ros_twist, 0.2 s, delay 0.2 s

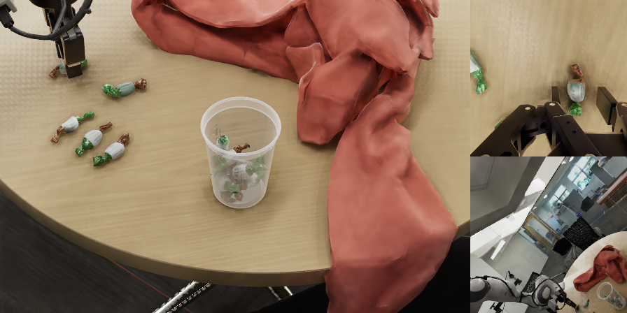R 491 390 18, -1 -2 -100, 6 100 -2, 44. Camera 295 -461 768, 32 58 -75, 88 -47 1

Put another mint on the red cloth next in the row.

twist: {linear: {x: 0.000, y: 0.000, z: 0.000}, angular: {x: 0.00, y: 0.00, z: 0.00}}
gripper: {position: 0.044}
